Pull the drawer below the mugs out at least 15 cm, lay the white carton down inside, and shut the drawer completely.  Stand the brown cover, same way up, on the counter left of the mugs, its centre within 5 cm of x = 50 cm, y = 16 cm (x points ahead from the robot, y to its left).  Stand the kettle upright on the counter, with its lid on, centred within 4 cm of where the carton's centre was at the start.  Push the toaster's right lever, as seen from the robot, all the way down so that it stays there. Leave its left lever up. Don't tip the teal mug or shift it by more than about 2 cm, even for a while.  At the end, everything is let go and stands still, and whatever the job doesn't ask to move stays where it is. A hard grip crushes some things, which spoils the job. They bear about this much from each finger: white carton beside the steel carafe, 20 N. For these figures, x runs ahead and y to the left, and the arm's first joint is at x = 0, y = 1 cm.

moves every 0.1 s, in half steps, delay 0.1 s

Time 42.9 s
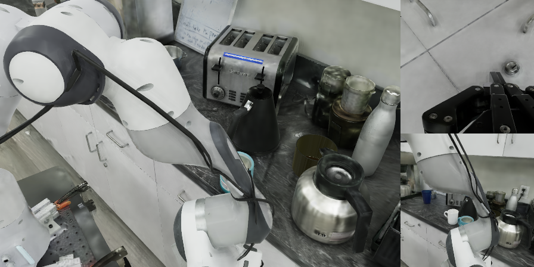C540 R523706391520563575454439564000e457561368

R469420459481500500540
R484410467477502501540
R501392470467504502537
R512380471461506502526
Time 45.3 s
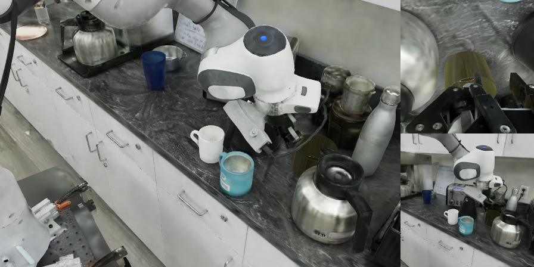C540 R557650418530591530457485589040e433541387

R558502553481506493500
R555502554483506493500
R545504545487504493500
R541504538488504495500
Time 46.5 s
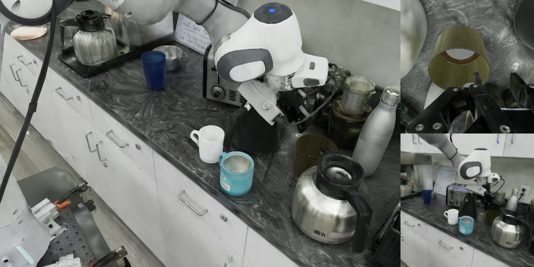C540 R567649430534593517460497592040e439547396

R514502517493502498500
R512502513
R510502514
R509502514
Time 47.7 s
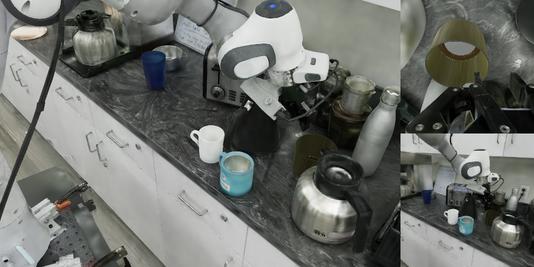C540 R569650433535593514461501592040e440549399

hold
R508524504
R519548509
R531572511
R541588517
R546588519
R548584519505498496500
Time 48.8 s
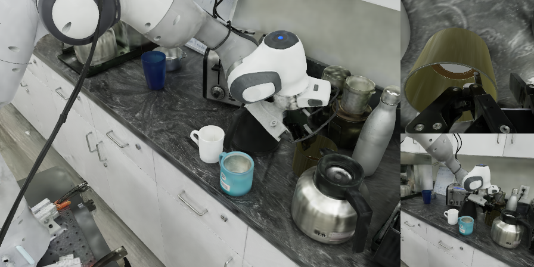C540 R575669435532594512462501592040e450560404

R517498507506496494500
R514498506505496494500
R512500505505498496460
R510502505505498496460
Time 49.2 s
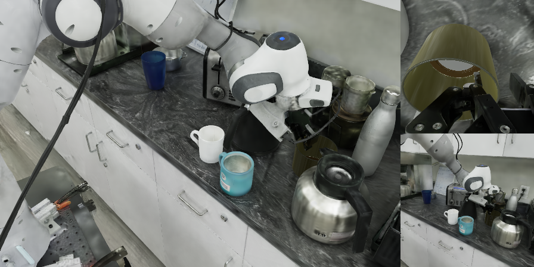C540 R576669435533594512461501592039e450561404

R509502503505498496463
R507502502503498497474
R504502501501500497484
R503500501499500498495
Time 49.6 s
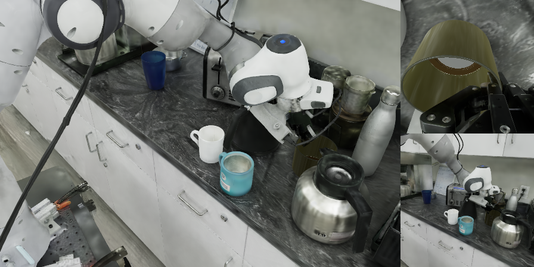C540 R577669435534593515461500592006e451561403

R501500502500500500495
R500500500500500500495
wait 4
R491480505
R483458507
R471422513
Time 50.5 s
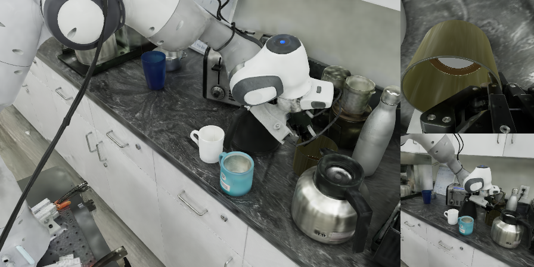C540 R577669436534593515460500592005e451561403

R457390516
R439368513
R423360507497502505495
R411366498498504507495
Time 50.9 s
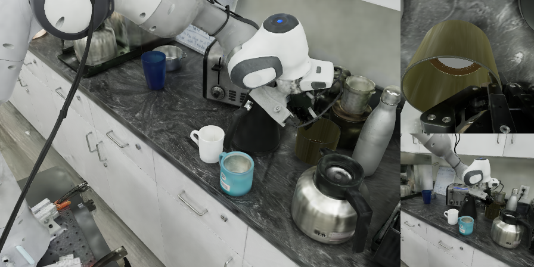C540 R576655441537591517459500591005e446556403

R408374493496504508495e409416451
R412396487497506509495e419428450
R417412484497506509495
R434446483498504507495
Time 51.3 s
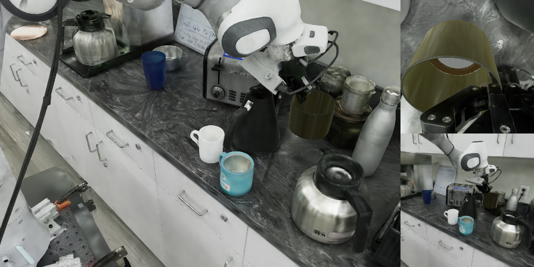C540 R570637443537592516459500591005e437547400

R447474483498504507495
R455494484498504507495
R462502485496504508495
R466502485495504506495
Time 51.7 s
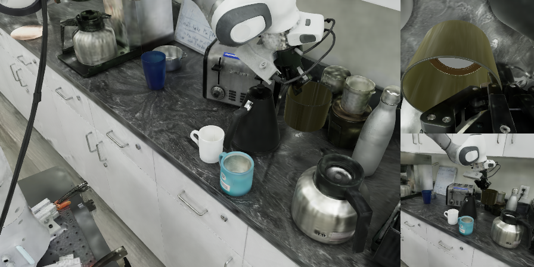C540 R566632442536592517459500591005e433544397

R469498487497504505495
R472494490497504505495
R479492492
R487494493
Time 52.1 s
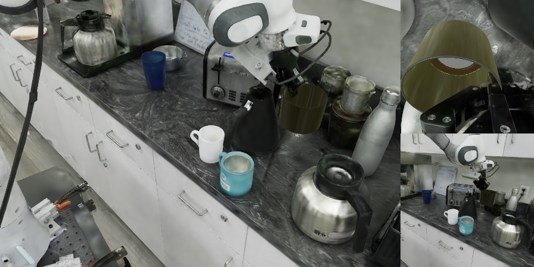C540 R563632441535593515460500592005e432543396

R494498495
hold
R504504499
R506502500
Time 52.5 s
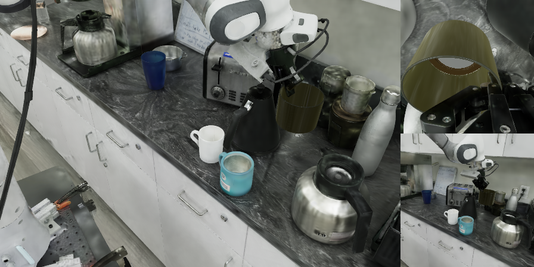C540 R561631441534593515461500592005e430542395

R507502502
R507502502
R507502502
R507502502
R507502502
R507502502
R484490503
R462478506
R435466507
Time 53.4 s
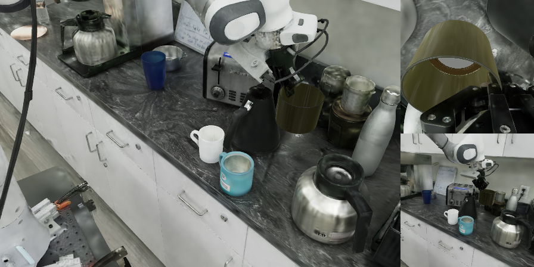C540 R561631441534593514461501592005e429541395

R410456507
R394452503
R384454504
R379458508
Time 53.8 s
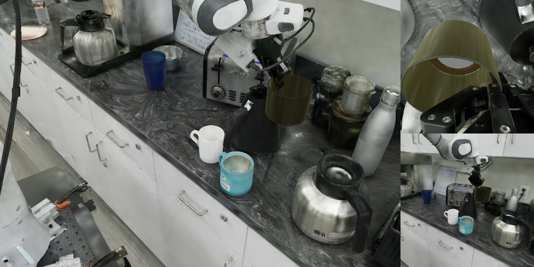C540 R553626443535593513461502592005e423538392

R378464513
R406476506
R409484518
R408488528
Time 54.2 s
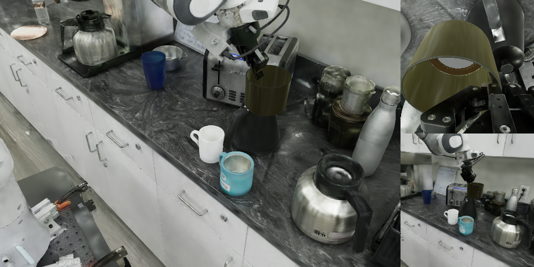C540 R540621446535593513461502592005e414534385

R400490542503500501495
R418492532
R419494536
R420498539
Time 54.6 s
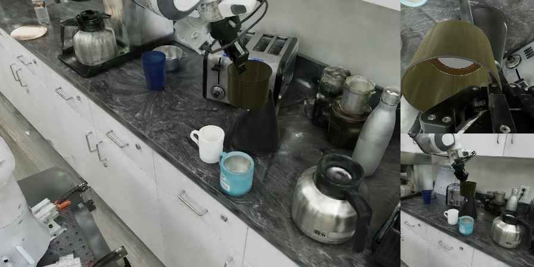C540 R530621452535593513462501592005e409532382

R415500549
R430498538
R428502539
R426504540
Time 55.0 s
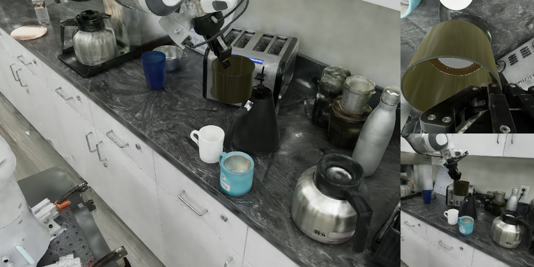C540 R521621459535593513462501592005e406531381

R416508547
R432504536
R432512536
R429518535
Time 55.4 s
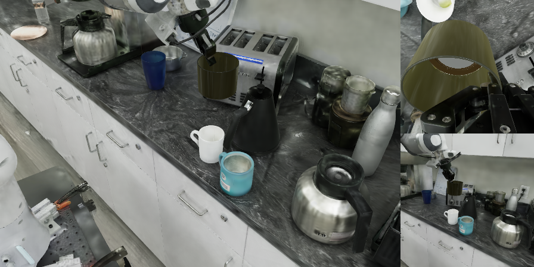C540 R512623466534593513462501593005e404531381

R421526541
R437518532
R437524534504500499495
R437532532
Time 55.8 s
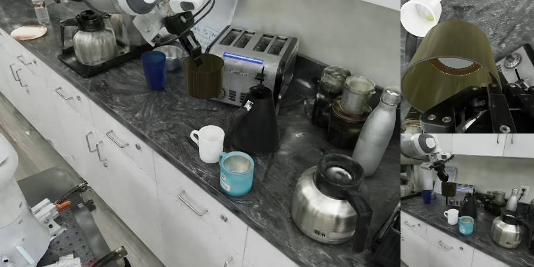C540 R503627472534593512462501593005e403531382

R430542538
R444534530
R446542529
R449552531
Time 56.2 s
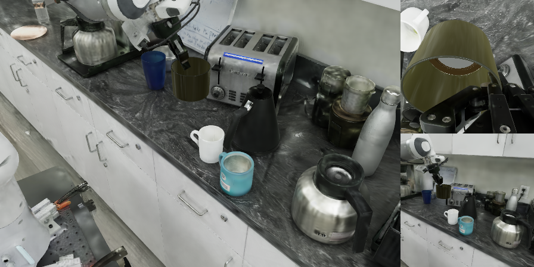C540 R495633477534593512463501593005e403531383

R444564534
R454550529
R453554529
R451556530
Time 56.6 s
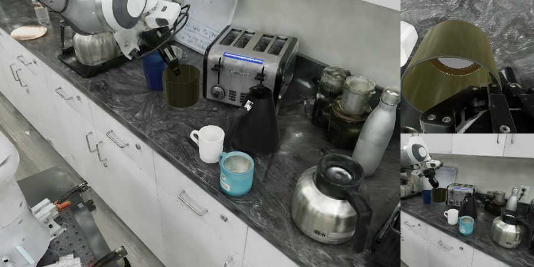C540 R488641480534593512463501593005e403532385

R445564532
R437572534
R438574536
R454554527
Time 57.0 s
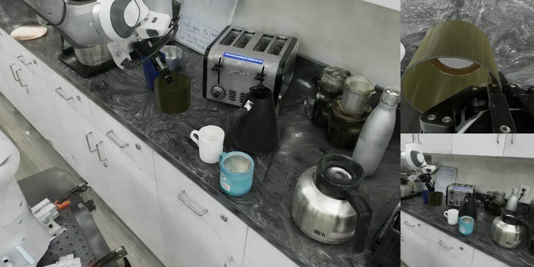C540 R481650484535593512463502593005e405533390

R467554521
R476552516
R481546512
R482546510
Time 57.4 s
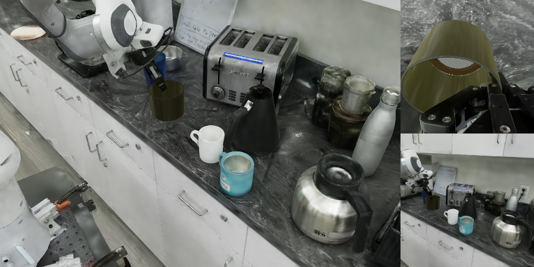C540 R477658487535593512463502593005e408534394

R485540507
R487536506
R491530505
R491526505
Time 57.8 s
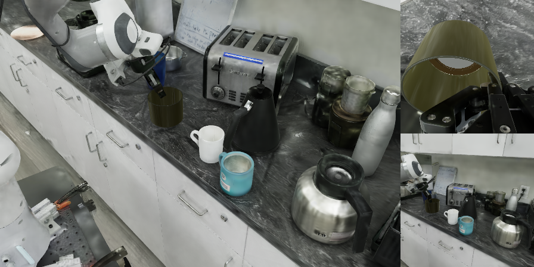C540 R476664487535593512463502593005e410535398

R493518504
R491516505
R492516507
R492518507
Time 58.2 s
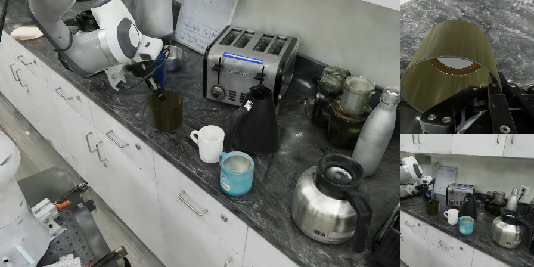C540 R476667487535593512463502593005e411536399

R492514507
R492510507
R492504509
R492502509
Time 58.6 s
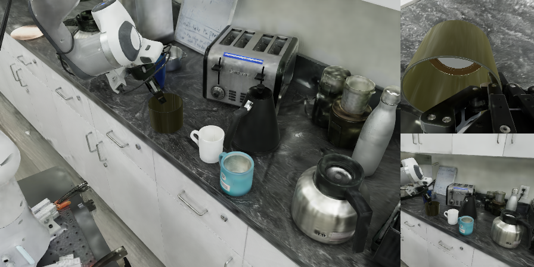C540 R476669487535593512463502593005e412537400

R492502509
R492502509504500501530
R494502506503500501530
R494500502502500499528
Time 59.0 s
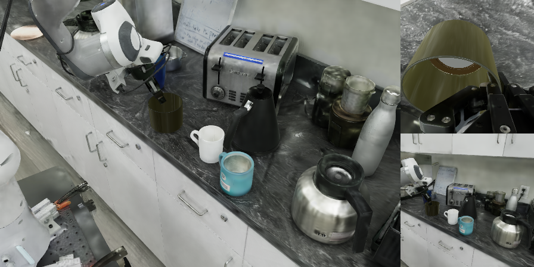C540 R475669488535593513463501593012e412537401

R496500499500500500518
R497502499500500500508
hold
hold
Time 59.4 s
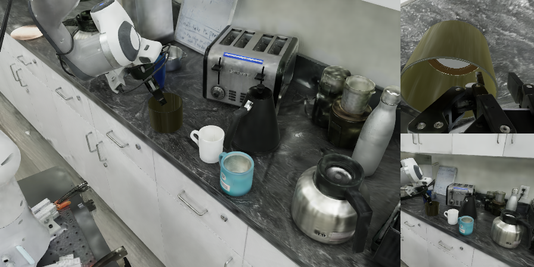C540 R475669488535593514463500593036e412537401

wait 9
R490474495
R481448491
R478422484
R475402474
R489396459497498499500
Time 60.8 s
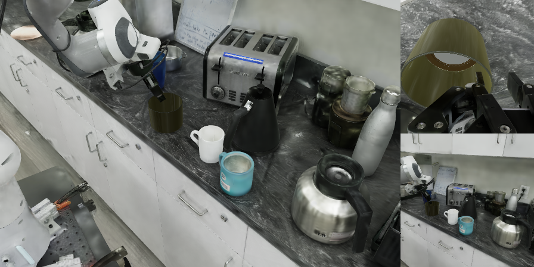C540 R474664489535592515464498593035e410535398

R505396450
R532398436496494499540
R559398425496494499540
R573418425496494499540
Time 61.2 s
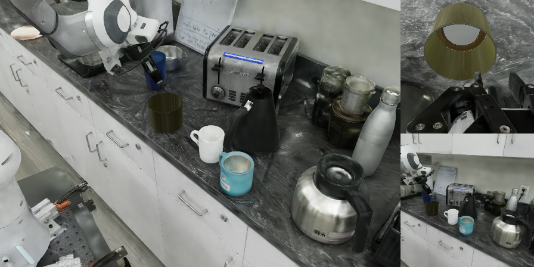C540 R477650485536592517463498593043e403532388

R577440430496494499539
R575460439496494499530
R550478457494496502520
R554482464494496502510
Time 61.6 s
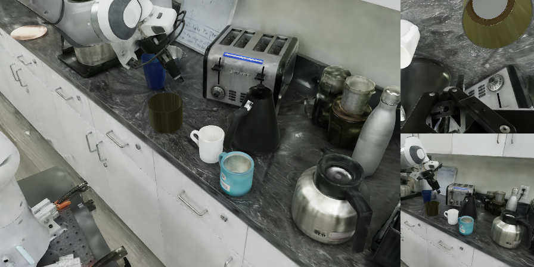C540 R489641475538591517462499592083e402531381

R564480470496496501500
R580478467496494501500
R568482475
R575486477
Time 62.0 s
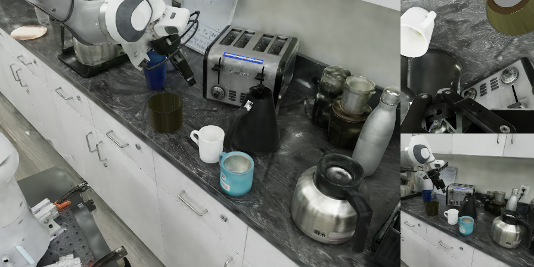C540 R498638469538591517461499592088e403531380

R580490480
R591490476
R574492483
R579492484498496501500
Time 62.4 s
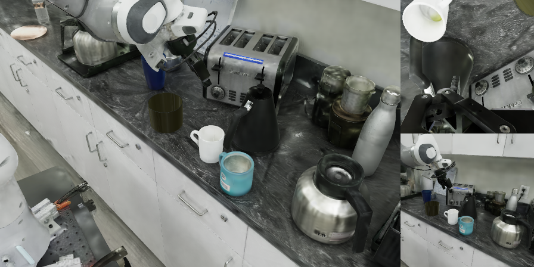C540 R508636465538591517461500592088e405531381

R581490483
R592488480500494500500
R577490485
R581490485
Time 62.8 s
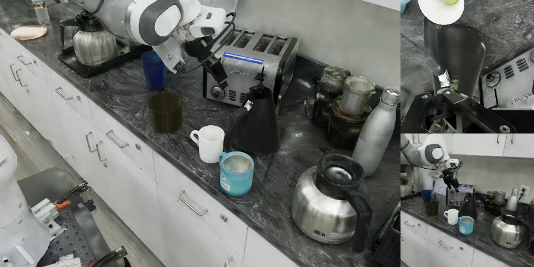C540 R519635460538591517460499592088e408532383

R580490488
R581490490
R574492490
R555496495498494501500
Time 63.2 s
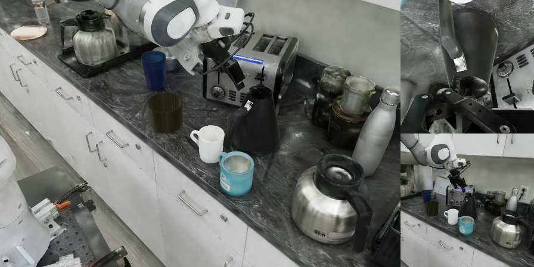C540 R529633457539590518460499592088e412533386

R546496498497494503500
R538496501499494503500
R535496499
R533496498
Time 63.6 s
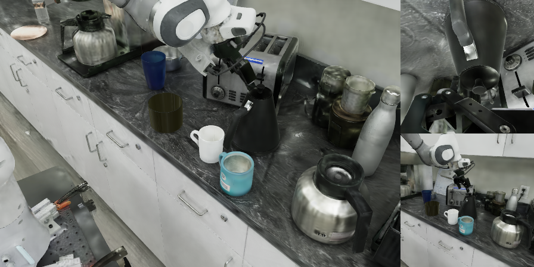C540 R535633456540590518459500591088e415534388

R531496499
R529496499497496505500
R527498500497496505500
R527498500497496505500
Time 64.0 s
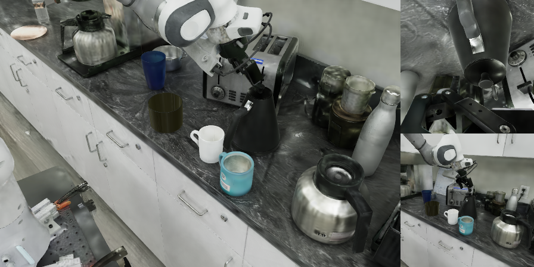C540 R538632455540590518459500591088e416535389

R521498500497496505500
R515500502497496505500
R509500503499496504500
R506500505499496504500
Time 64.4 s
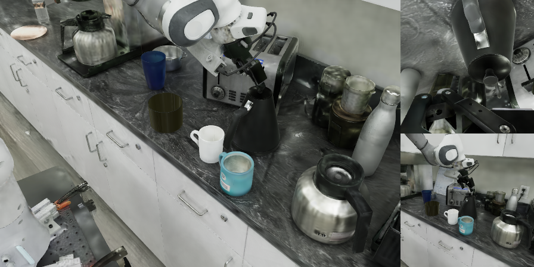C540 R540632454541590518459501591088e417535390

R506500505499496504500
R506500505499496504500
R505500503499496504500
R505500503
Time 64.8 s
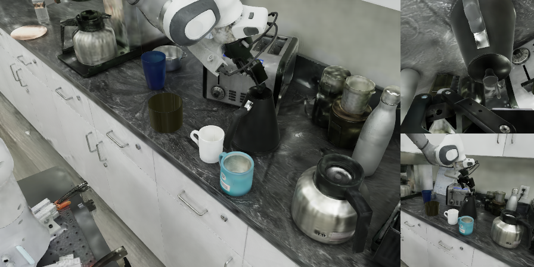C540 R541632454540590518458500591088e418535390

R503500503
hold
hold
hold
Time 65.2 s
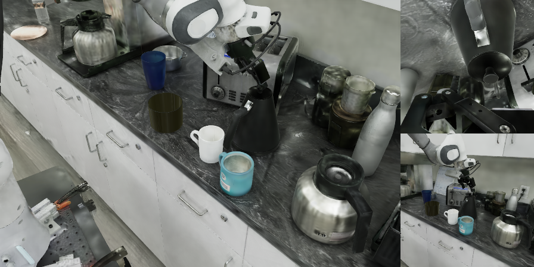C540 R541632455538591518457500590088e418536391

hold
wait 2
R508522504
R518544509
R527564513
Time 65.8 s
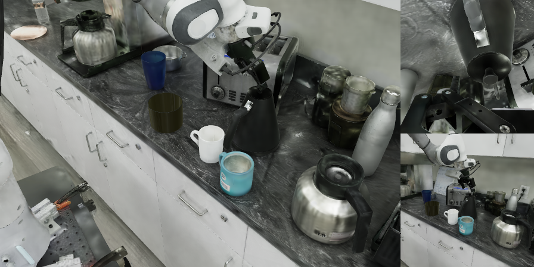C540 R541633455538591518457500590088e419536392

R537574518
R541574519
R543568518
R536548516
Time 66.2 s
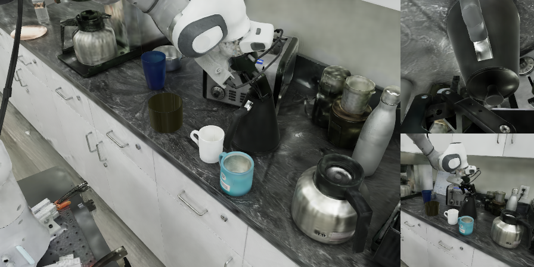C540 R544644456536592518457499590088e424539396

R531530511
R522512510
R517500507
R512494505
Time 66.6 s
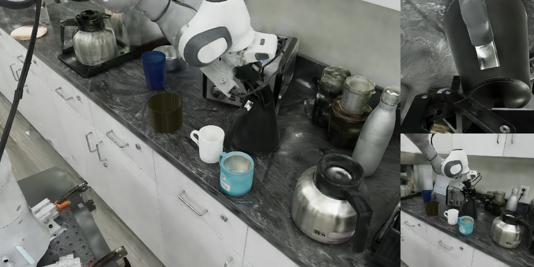C540 R547650457536592517457500590088e428542400

R509494503
R509496501501500496460
R509496501501500496460
R507498502501500496460
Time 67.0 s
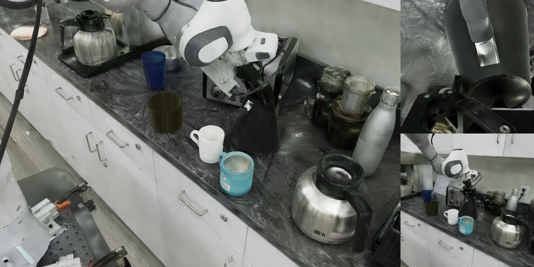C540 R547649458537591518457500590083e429543400

R504500501501500497460
R504500501501500497460
R503500501501500497460
hold
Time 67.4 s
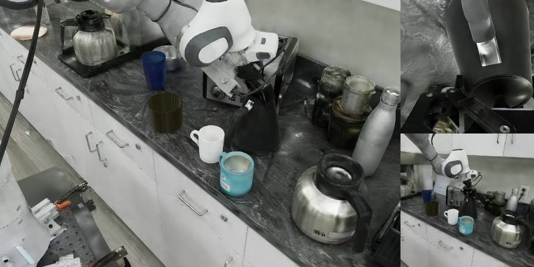C540 R548649458538591518457500590081e429543400

hold
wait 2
R505474496
R513446494
R515406489
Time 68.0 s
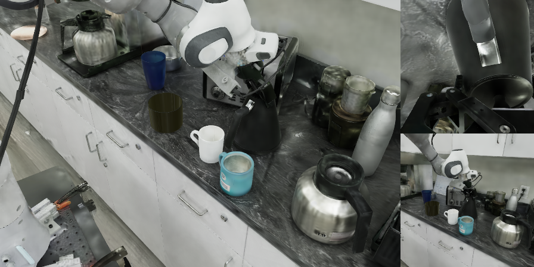C540 R549649458538591518457500590081e429543400

R517368488
R496338489498498501490
R473324487498496501490
R467364487
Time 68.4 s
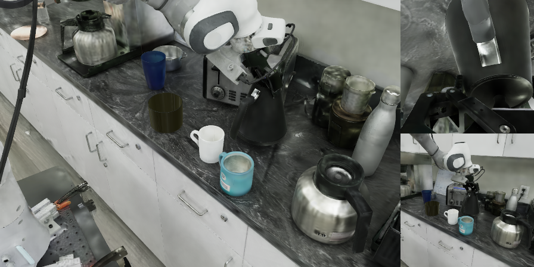C540 R551637458538590519456500590081e427541397

R459382488
R456396486499500503490
R465424488
R473442487
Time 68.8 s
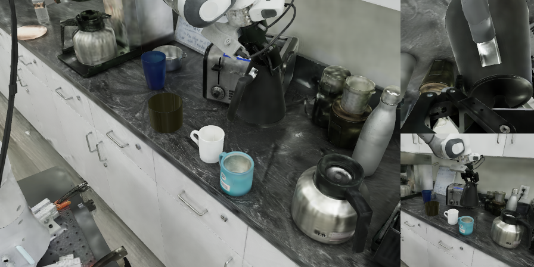C540 R547622458538590520454499589081e421537392

R481460487
R486470488
R486472488
R487472491
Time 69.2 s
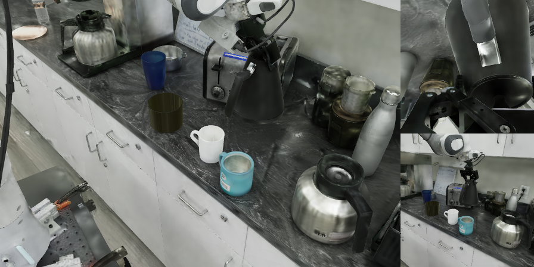C540 R546619457537591520454500589081e419536390

R490476495
R493486498
R497496499
R500504500
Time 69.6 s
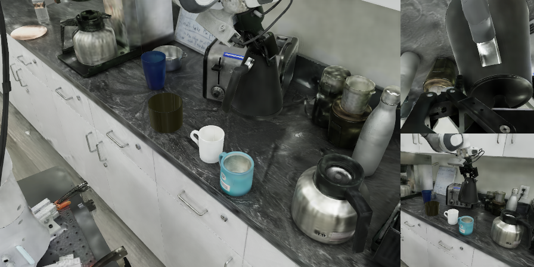C540 R544615456537591519455500589081e417535389

R500508500
R503506501
R503502503
R505500503
